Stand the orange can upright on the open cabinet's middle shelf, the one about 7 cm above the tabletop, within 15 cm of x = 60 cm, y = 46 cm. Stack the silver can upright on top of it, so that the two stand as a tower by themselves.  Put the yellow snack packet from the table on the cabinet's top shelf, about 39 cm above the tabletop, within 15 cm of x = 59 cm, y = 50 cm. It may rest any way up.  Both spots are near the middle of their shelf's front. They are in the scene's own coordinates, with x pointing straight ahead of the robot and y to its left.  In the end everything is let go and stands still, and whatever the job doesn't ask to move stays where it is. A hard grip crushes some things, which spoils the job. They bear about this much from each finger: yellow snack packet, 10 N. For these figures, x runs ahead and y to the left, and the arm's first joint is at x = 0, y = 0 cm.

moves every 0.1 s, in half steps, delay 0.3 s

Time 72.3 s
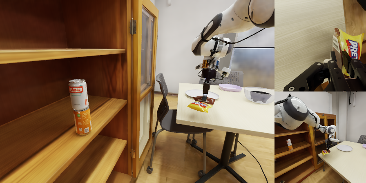C518 R596571430484595472453468418017e594469336

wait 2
R479482487500504503500
R461464476502508504500
R428436459502516507500
R401410442503520510500
R383392426503524512500
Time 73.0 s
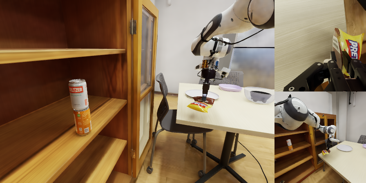C518 R596571430484595472453468418017e593469336

R411412432502520511500
R414414422502522511500
R414416417501526513500
R404412412502528514500
R392404408502530514500
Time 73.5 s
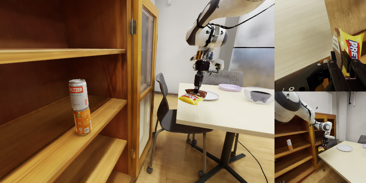C518 R579556426479595476447469421017e587454328

R385400403501530513500
R385400400501532513500
R388402400498532513500e512398389
R390408399498534513500e518408391
R390410399495534514500
